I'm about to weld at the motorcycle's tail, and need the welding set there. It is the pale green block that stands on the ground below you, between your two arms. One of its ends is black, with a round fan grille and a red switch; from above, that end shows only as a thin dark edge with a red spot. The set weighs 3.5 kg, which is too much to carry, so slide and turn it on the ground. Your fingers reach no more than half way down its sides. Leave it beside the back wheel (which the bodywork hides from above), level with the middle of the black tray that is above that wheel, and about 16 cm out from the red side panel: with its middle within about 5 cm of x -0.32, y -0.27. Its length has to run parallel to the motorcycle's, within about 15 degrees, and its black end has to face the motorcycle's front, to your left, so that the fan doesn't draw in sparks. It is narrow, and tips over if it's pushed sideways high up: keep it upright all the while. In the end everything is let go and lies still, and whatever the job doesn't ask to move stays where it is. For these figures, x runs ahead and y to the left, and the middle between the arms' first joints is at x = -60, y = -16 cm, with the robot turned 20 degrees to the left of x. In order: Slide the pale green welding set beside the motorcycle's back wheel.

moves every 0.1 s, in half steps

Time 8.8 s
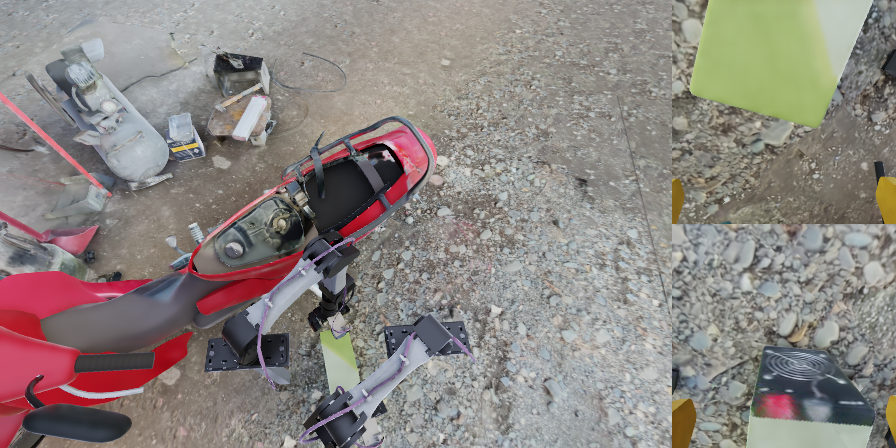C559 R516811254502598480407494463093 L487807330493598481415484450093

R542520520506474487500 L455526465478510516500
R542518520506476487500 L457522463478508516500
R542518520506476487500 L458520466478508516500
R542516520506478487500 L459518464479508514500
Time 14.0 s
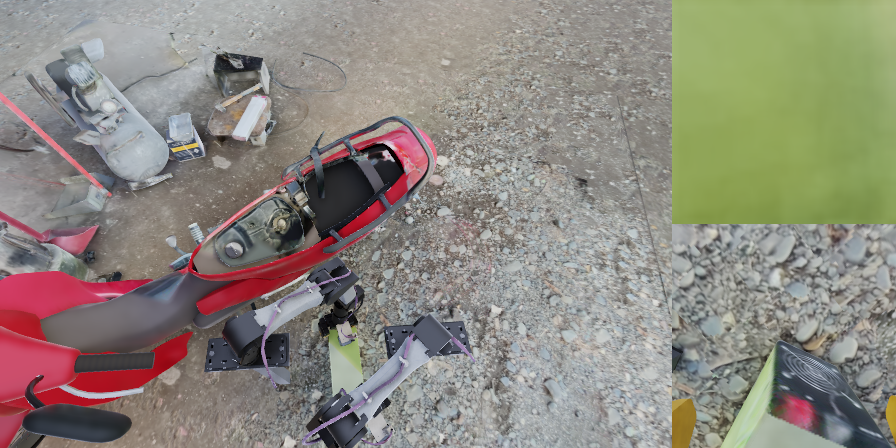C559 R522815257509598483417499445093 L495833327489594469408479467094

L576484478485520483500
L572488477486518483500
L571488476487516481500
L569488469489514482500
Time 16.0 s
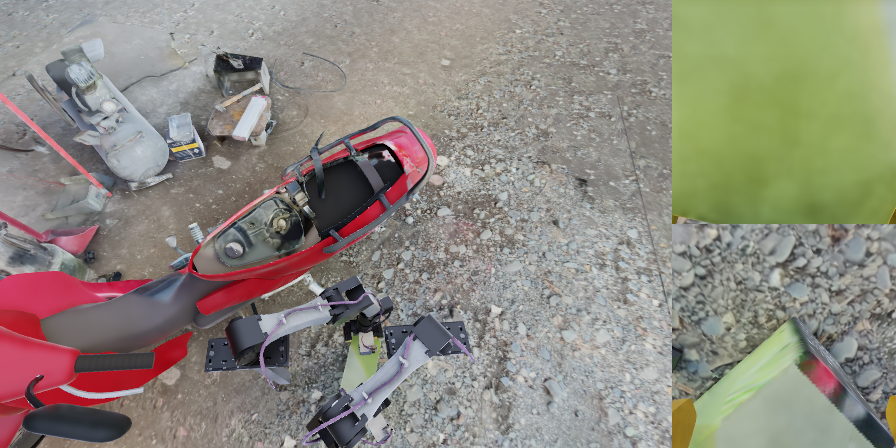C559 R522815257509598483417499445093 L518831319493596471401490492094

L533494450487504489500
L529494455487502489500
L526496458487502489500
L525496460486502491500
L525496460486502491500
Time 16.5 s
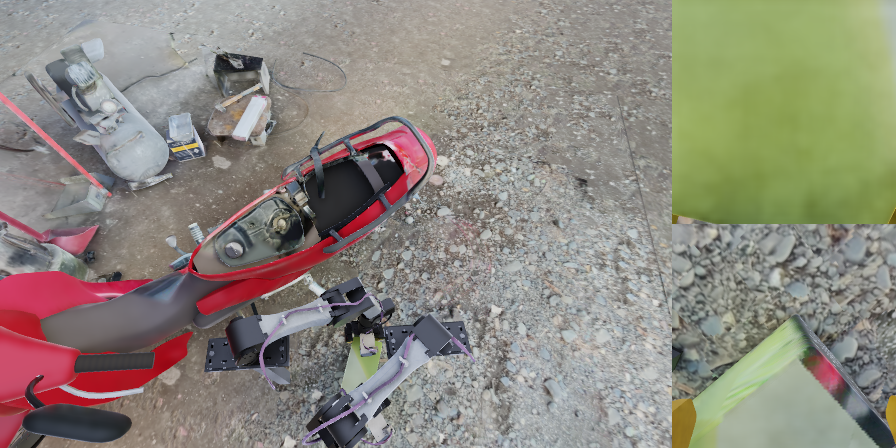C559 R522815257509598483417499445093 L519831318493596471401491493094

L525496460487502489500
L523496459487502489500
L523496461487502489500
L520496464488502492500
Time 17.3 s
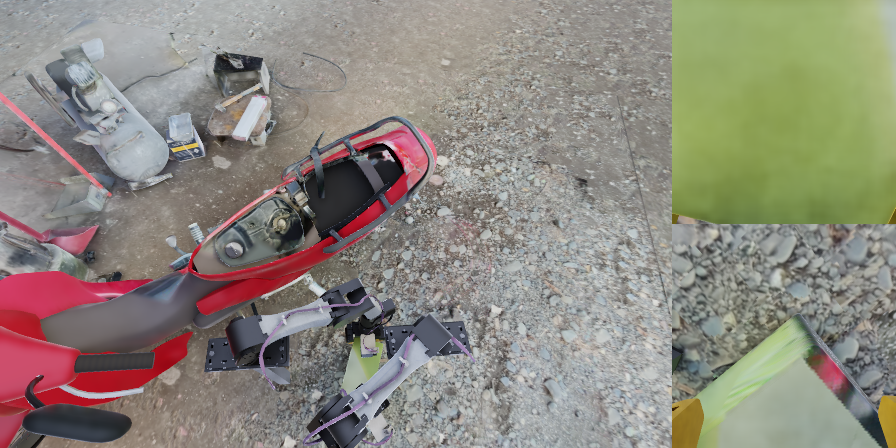C559 R523816256510598483417499444081 L520831317493595471401491494094

R505552445498508499490 L496470511
R502560442496512499500 L491446522
R500556460499514497500 L490416524
R502552480502514494500 L495398522
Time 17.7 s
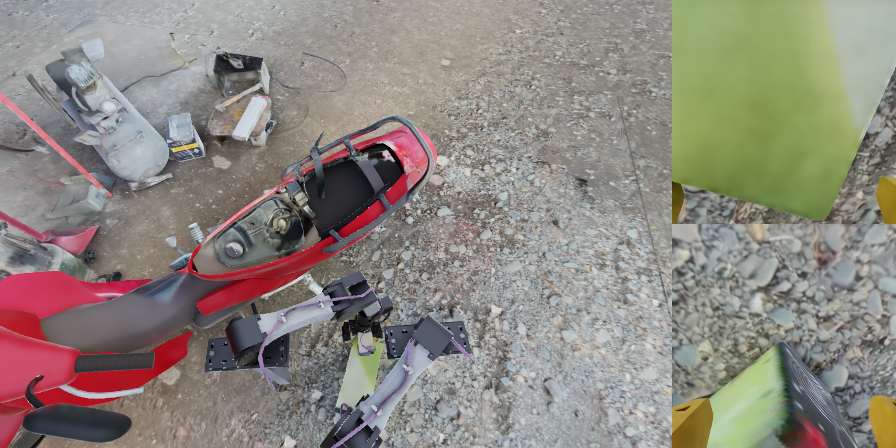C559 R523826248507598480417495445076 L515824318491595470401488493094

R505548491504512493500 L502396520
R503544497504508495500 L503400522505502491500
R504538499504506495500 L504402528509500486500
R504536501504506495500 L501404530511498485500
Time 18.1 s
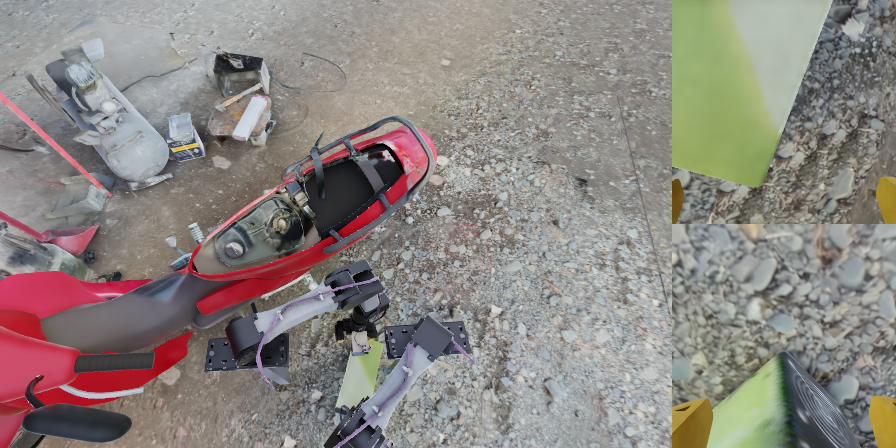C559 R523833247507598481415496447076 L509810314487593467401484494094

R502526501504504495500 L511428537511496485500
R499522502503504497500 L509434538516492484500
R497520503 L497432535518488483500
R494524505 L479418527519484487500
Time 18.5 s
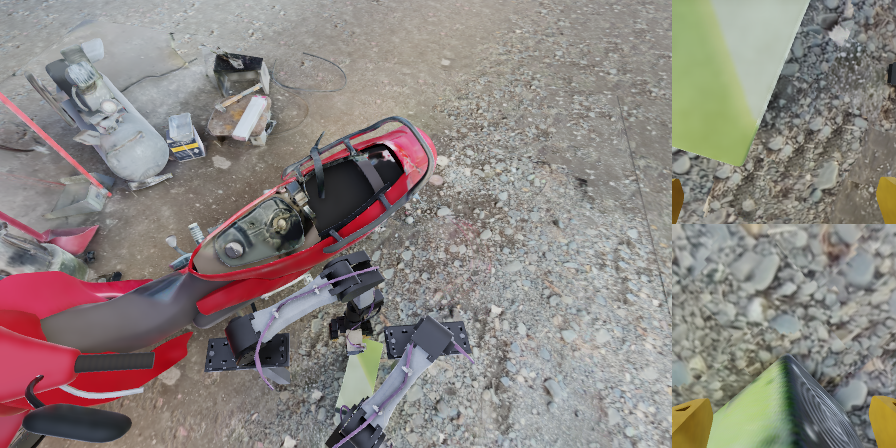C559 R524836248508598481415497448076 L503800313489594467401486492094

R497520510 L494434534519486487500
R489510507 L504436541523482486500
R482504505501500498500 L503432545526480485500
R475502505 L485416539527478488500
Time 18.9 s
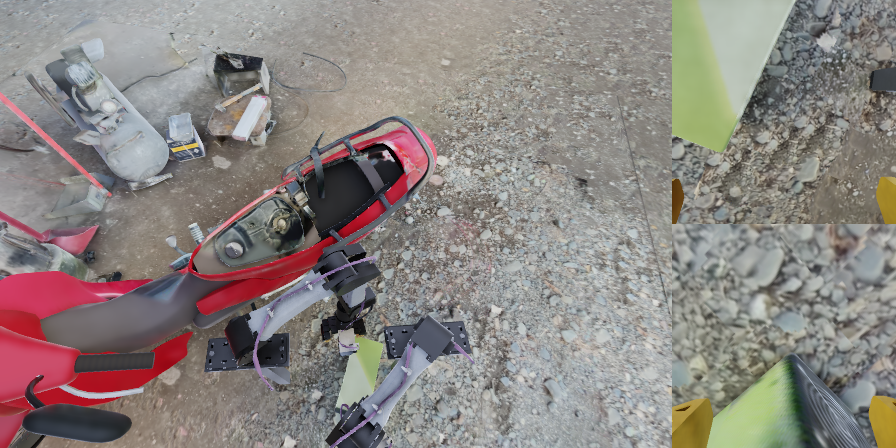C559 R523838249508598482414497448076 L498790312493595470402488485094

R478500503 L494434540524482491500
R486500506 L499434544525480489500
R493500508501500498500 L497430543526480490500
R494500511503502497500 L485412539526476490500
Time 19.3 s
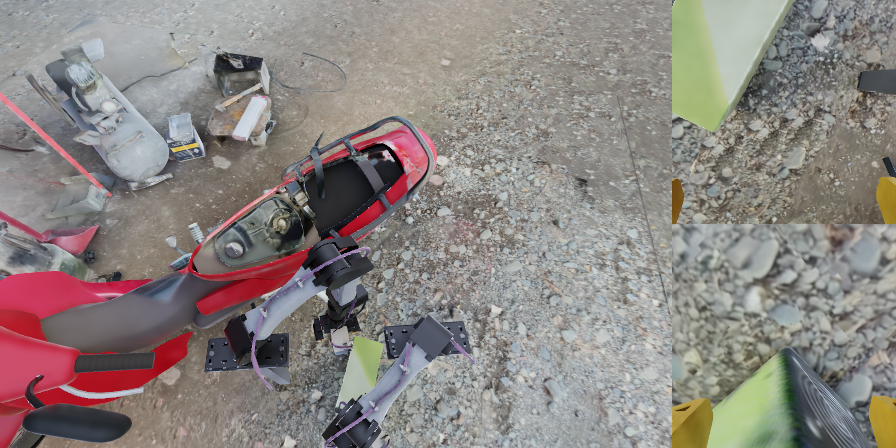C559 R522838250508598481415497448076 L493780312497596474403491478094

R495502509 L492430539523480493500
R500502515 L499430542524480491500
R503502518506502495500 L496426541523478493500
R507502525508502496500 L488410536524476491500
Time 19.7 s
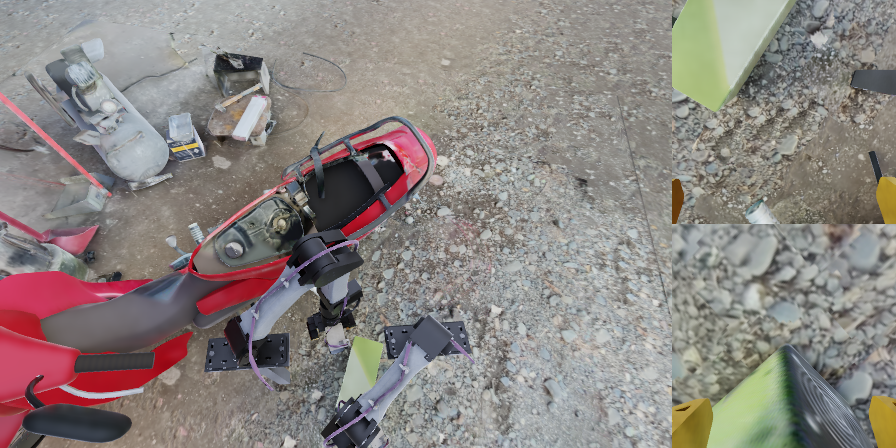C559 R521838251507598482414497449076 L490769312501598478404494471094

R509502524508502494500 L493426536521478494500
R512504529510502495500 L495428536521478494500
R514504534513502493500 L488424532520478498500
R516504541515504492500 L481408527520474498500
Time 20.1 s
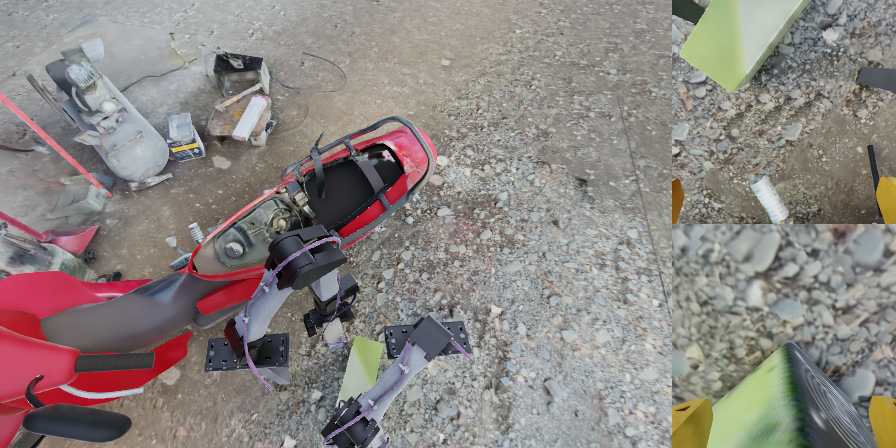C559 R522838251508598482414497449076 L490757314506599484407500464094

R516504541515504492500 L479426525515478500500
R522504549518504491500 L481426526515478500500
R526506557522506490500 L478424522514476502500
R529506566525508489500 L473410519514474502500
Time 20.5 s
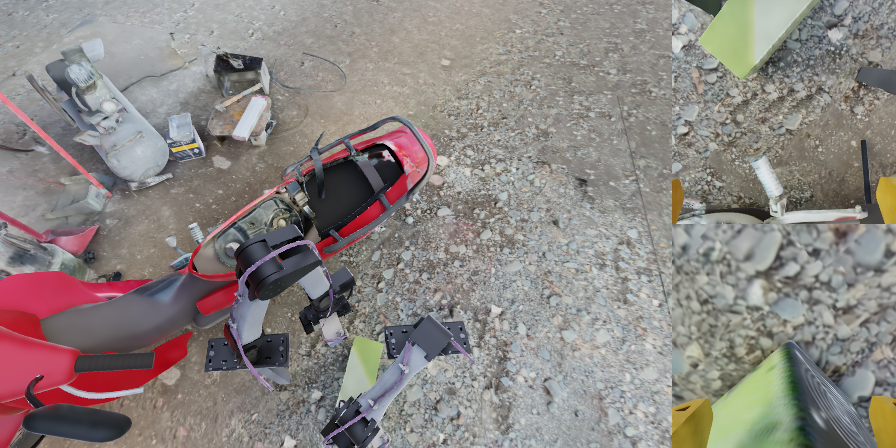C559 R522838251508598483415497448076 L489745315510599489410504457094

R531506567525508489500 L479428521514478502500
R531506573527510488500 L476430517511476504500
R531506581528512486500 L468428515511474506500
R531506587530514484500 L470412516511472504500
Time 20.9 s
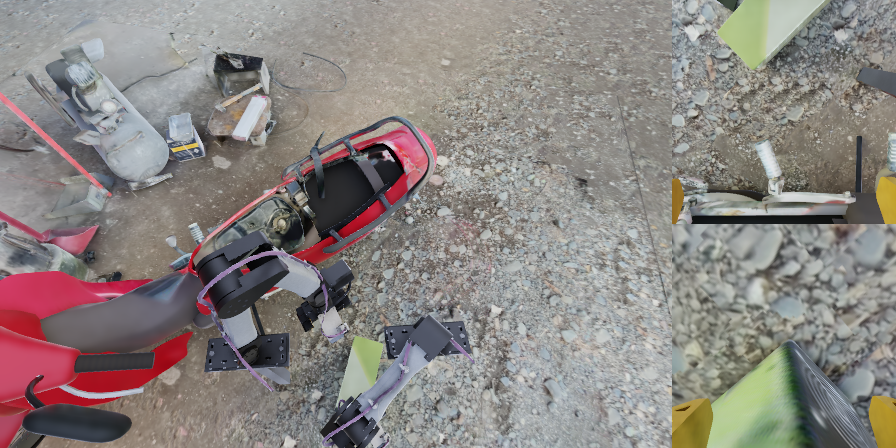C559 R521838252508598482415497447076 L489733316513599493413508451094

R531506587531516482500 L475428519512476502500
R527506588529518482500 L475430519511476504500
R524506589529520482500 L476426522511476504500
R518506590527524481500 L485406529515474499500
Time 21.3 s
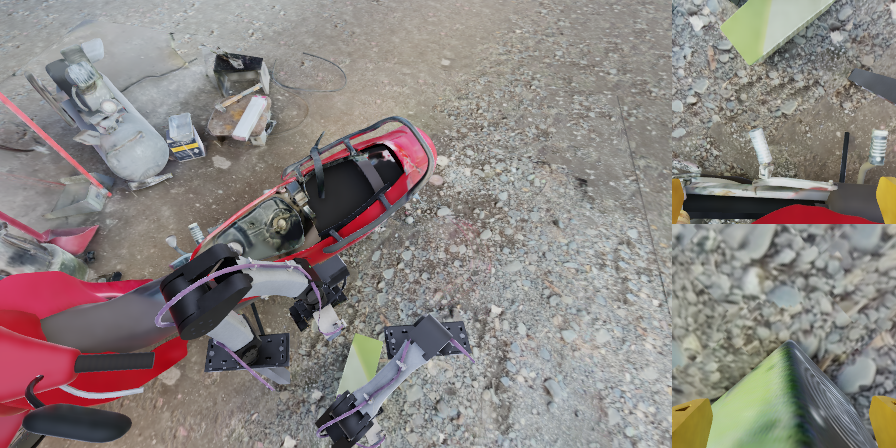C559 R519838254508598482413498451076 L486723315513599495417508445094

R523506585529520482500 L496418532516476495500
R523506581527520481500 L492418533516476497500
R522506576525520481500 L482418530513474498500
R518504577523522480500 L483404534516472497500
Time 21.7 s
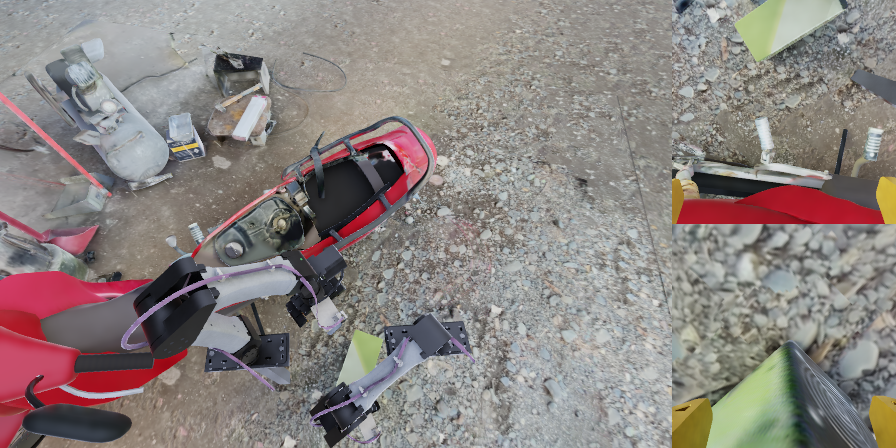C559 R516838257508598481410499456076 L486712316516599498422511439094

R520506576525522481500 L487418534516476495500
R519506578525522481500 L485418535516476495500
R522506576525520481500 L476418536514476496500
R521506578523522480500 L476402543517474493500
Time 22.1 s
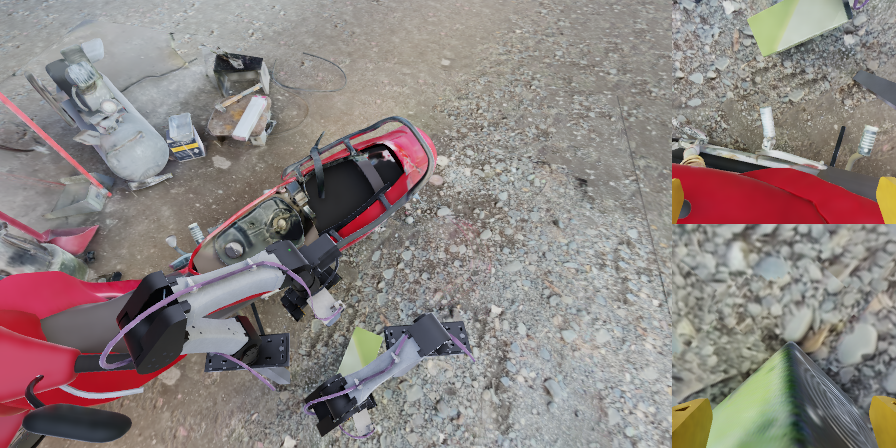C559 R513838260508598480408500462076 L484700318518598502427514433094

R524506575523520482500 L483416539519478493500
R526506576523520482500 L480418538516478495500
R500500500500500500500 L500500500500500500500
R500500500500500500500 L500500500500500500500
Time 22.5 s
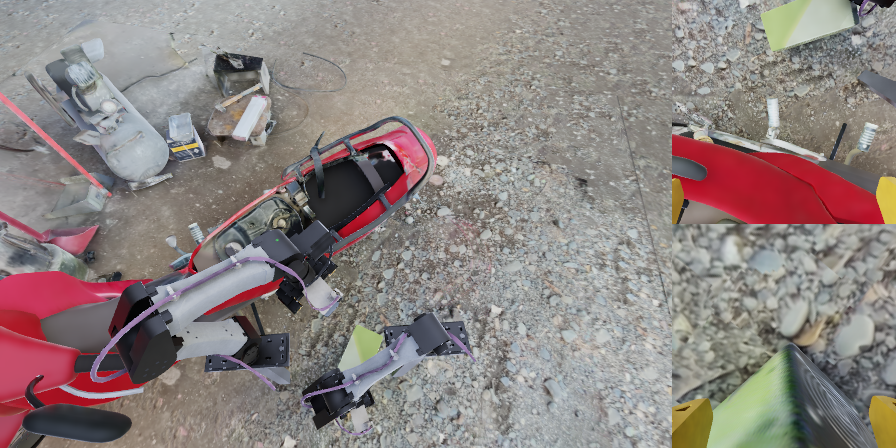C559 R512838262508598480407500463076 L483693320519598503431516430094

R505500497 L503506499
L504498508
L503496509506498495500
L503496509506498495500
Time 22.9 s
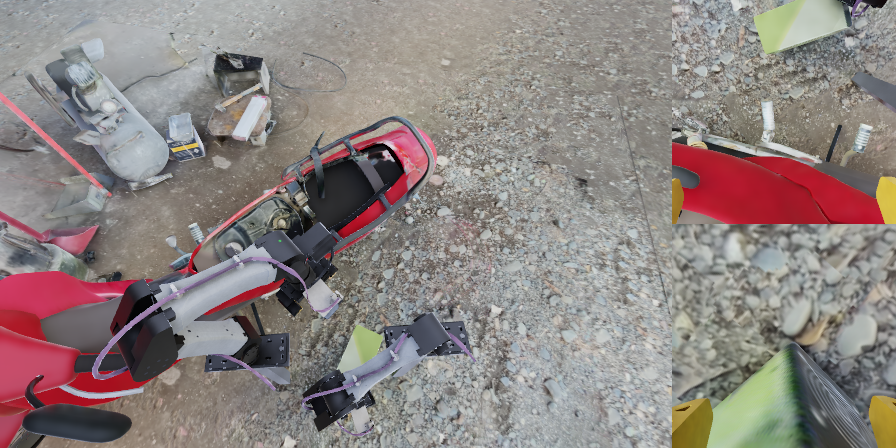C559 R513838262508598481407500462076 L483694319518598502430514430094

L503496509508498496500
L503496511508498496500
L503496511508498496500
L503496511508498496500
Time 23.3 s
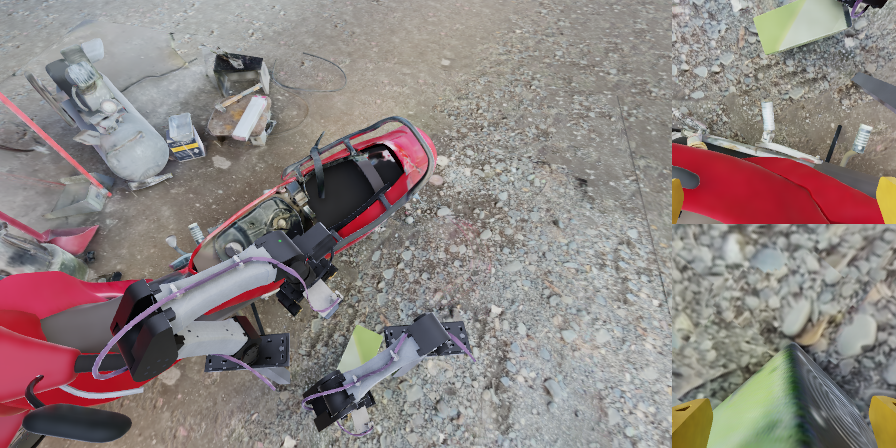C559 R513838262508598481407500463076 L483694319518598502430514430094

R504500508503502499500 L500468515510494495500
R508502513506504495500 L494438519513488493500
R511502518508504496500 L493424523513484493500
R516502524510506495500 L486408531513482493500
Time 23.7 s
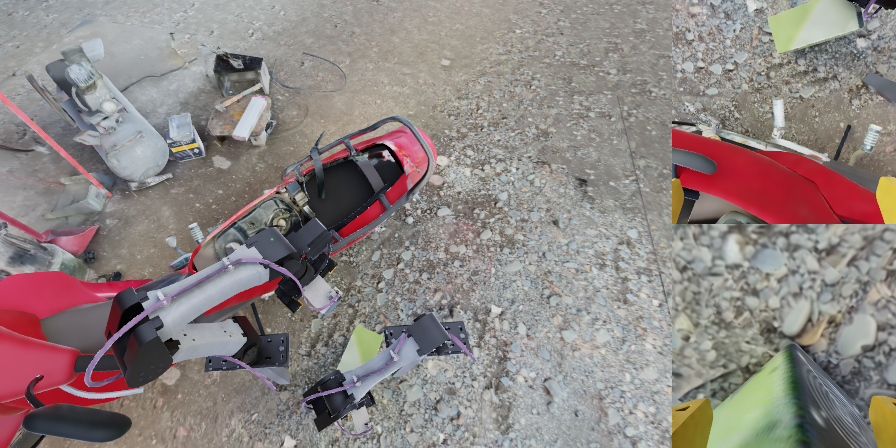C559 R513838262508598481407500463076 L484687321523597507433521429094

R520504529513508493500 L474410536512478495500
R523504533513508492500 L466420533509480499500
R528504538516510490500 L461422536509480499500
R535506543518510489500 L458424539509482499500
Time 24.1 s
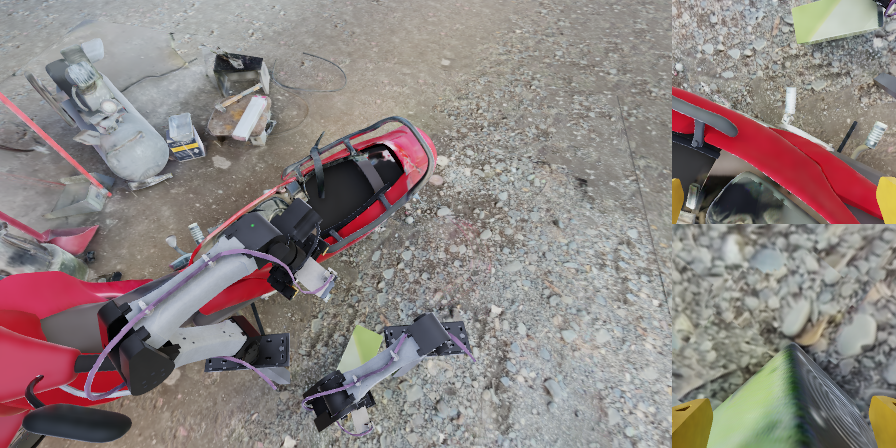C559 R513838261508598481407500464076 L480675327525596514442527423094

R536506545519510487500 L460428540509486497500
R542506551521510486500 L460428540509488497500
R547508557524512484500 L460426540508490494500
R550508562526512483500 L468430536508492494500
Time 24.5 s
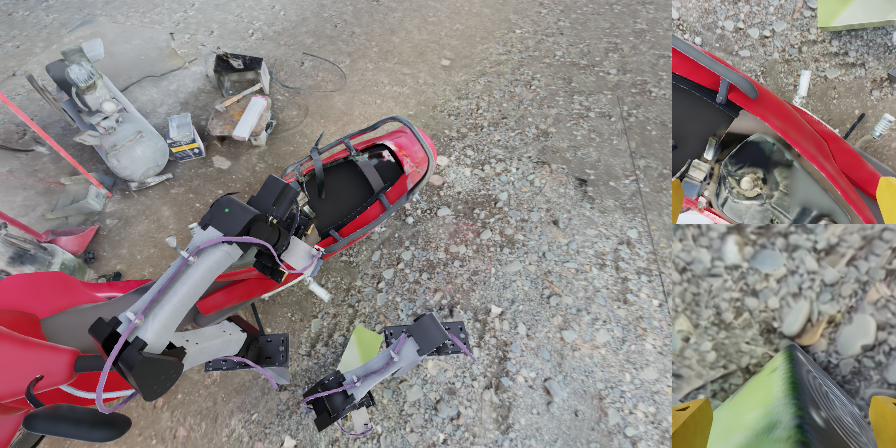C559 R512838261508598481407500464076 L474664334526594523452533419094

R545508569524516483500 L483454522
R540508578525520481500 L496480505
R533506586523524480500 L500494500496506501500
R529506593524528478500 L501492503
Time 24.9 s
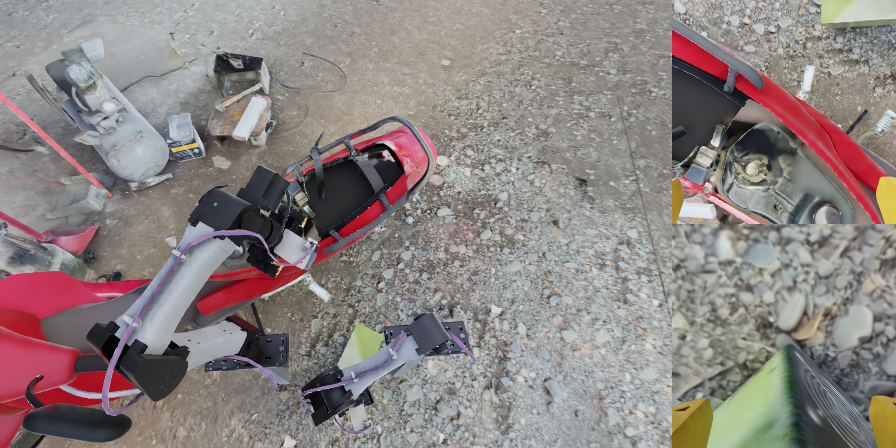C559 R510838264506598480405500469076 L472661335526594523452533419094

R529506593524528478500 L503492505
R533506588522526478500 L505490506
R537506583521522475500 L503490505
R500500500500500500500 L500500500
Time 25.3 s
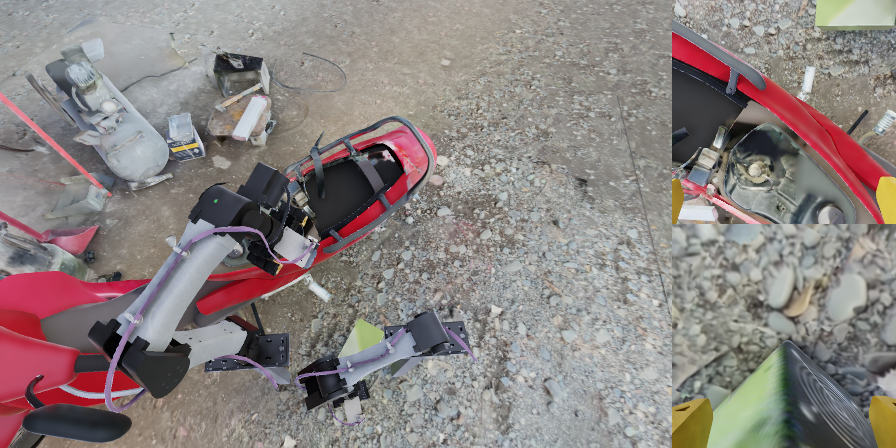C559 R507837268505598479403500477076 L472660335527594523452534419094

R500500500500500500500 L500500500
R504500499
R503500503
hold
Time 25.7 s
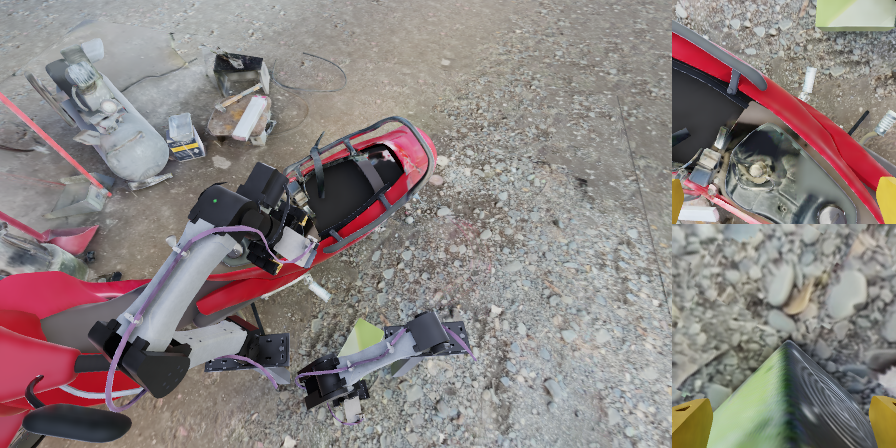C559 R507838269505598480403500477076 L472660336527593523451534419094

hold
hold
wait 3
R507500511507502498500
R511500518512506495500
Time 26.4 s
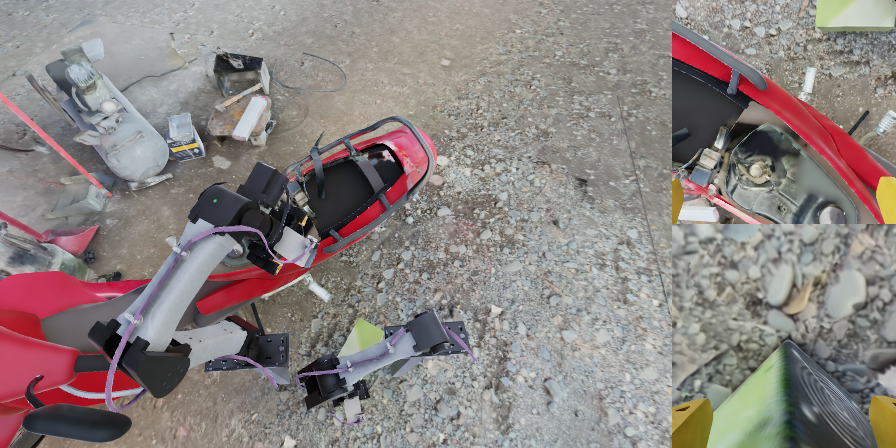C559 R507838269504598481403500477076 L472660336527593523451534419094

R517500524517508493500
R523498533519510492500
R530498539523512488500
R536496545525514487500
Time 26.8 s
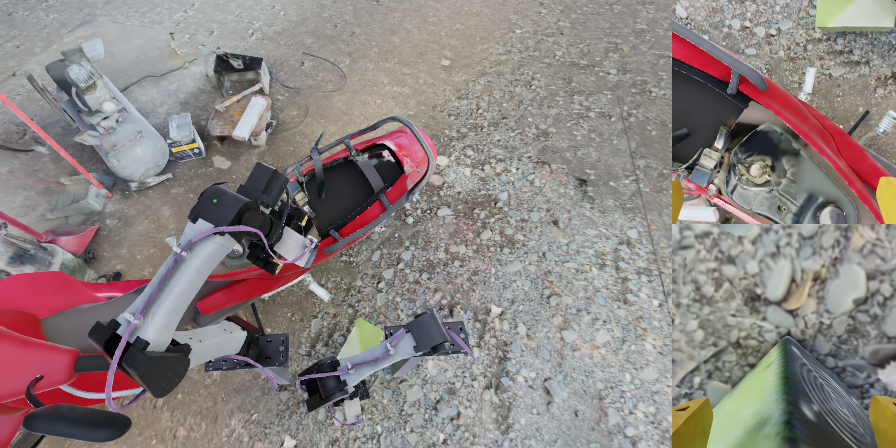C559 R507838269503599483402499478076 L472660336527593523451534419094

R542494551530514484500
R549494558533516483500
R548492566531516482500
R547490570529516482500
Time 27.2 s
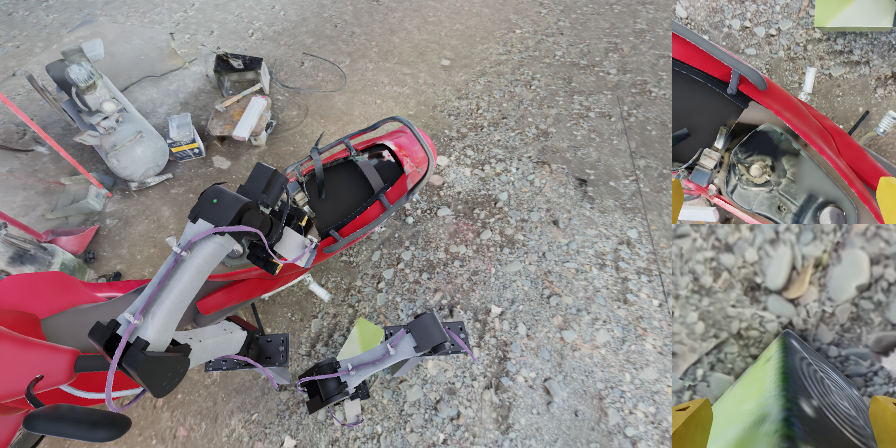C559 R507838271502599488402500481076 L472660335527593523451534419094

R544492573527518481500
R538492577524520483500
R536492579522522484500
R534492578520522483500
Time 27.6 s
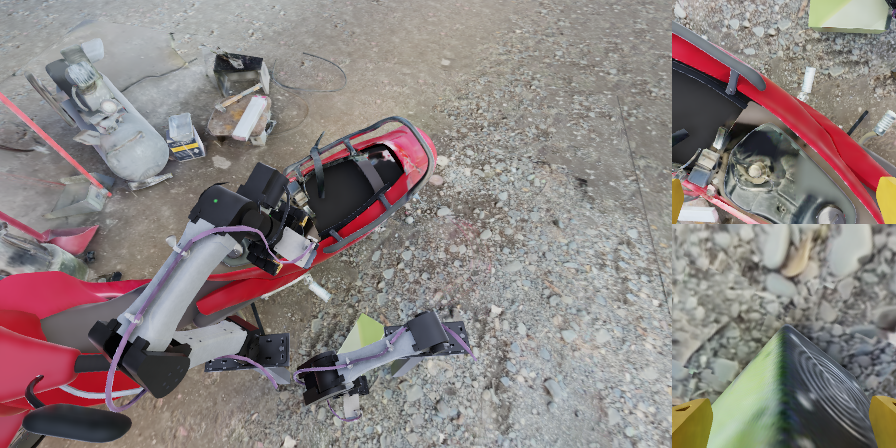C559 R507837276501600491401500488076 L472660335527594522451533419094

R537494575520520483500
R538494571518518483500
R539494569518518483500
R540494567516518482500
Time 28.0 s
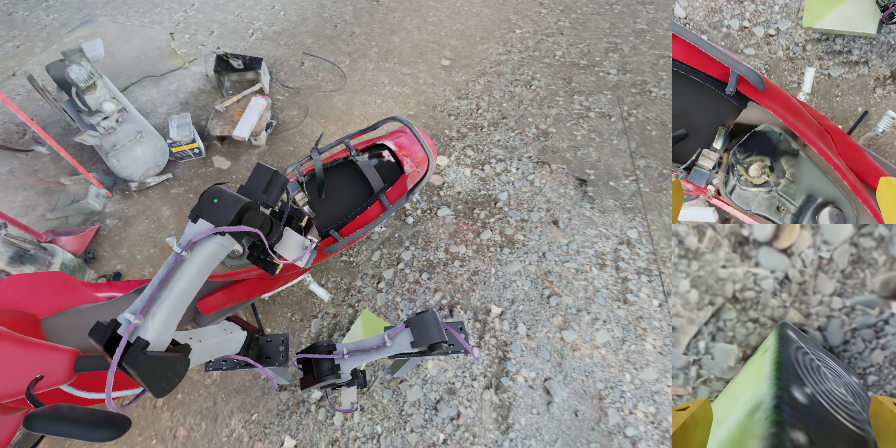C559 R505837282501600492400500495076 L472660335527594522451533419094

R540496567516518482500
R541496568516518482500
R544496566516516482500
R546496565515516480500
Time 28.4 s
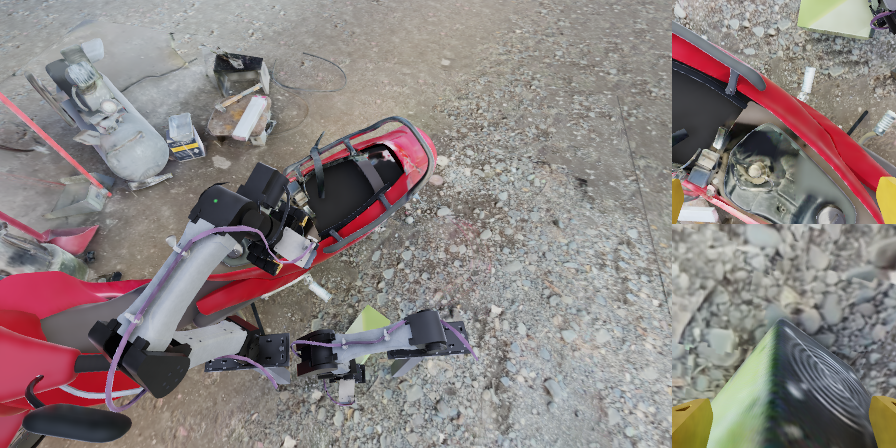C559 R504836287500600493400500502076 L472660335527594522451533419094

R548496566515516480500
R551496564515516480500
R553496563513516479500
R557496560513514479500
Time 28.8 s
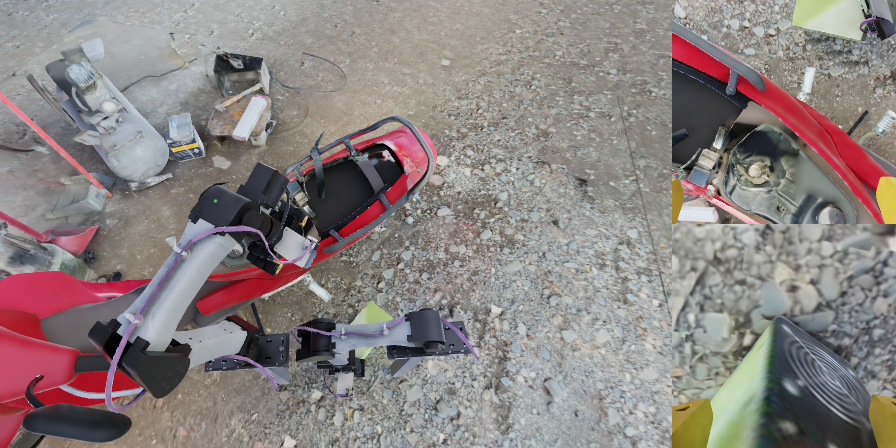C559 R504836293499600494400500508076 L472660335527594522451533419094

R557496558514514477500
R560496557514512477500
R560496555512512476500
R562496555512514475500
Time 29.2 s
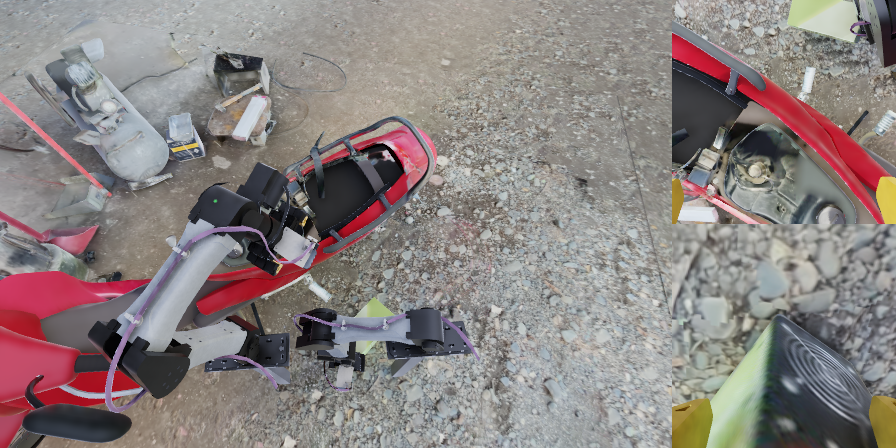C559 R504836298499600495401500513076 L472660335527594523451534419094

R561496547512512475500
R562496543510510474500
R563496541510510474500
R563496541510510474500
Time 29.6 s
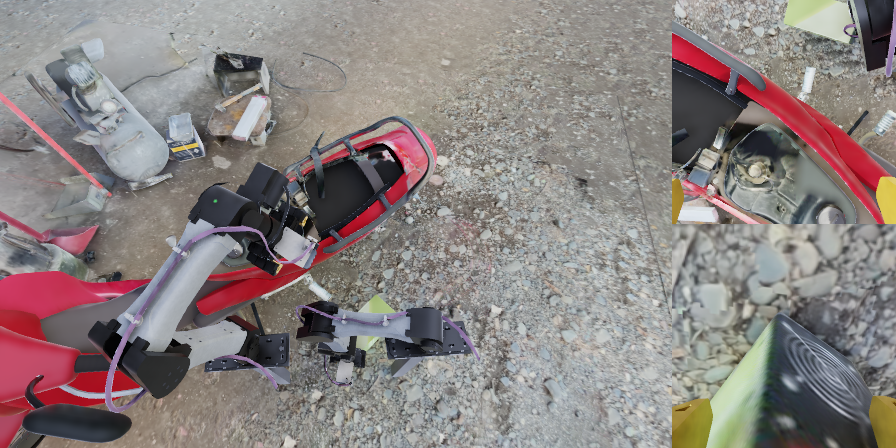C559 R505836301500600495401500516076 L472660335527594523451534419094

R563496541510512474500
R561496538510514474500
R561496538508514475500
R562496535508514475500
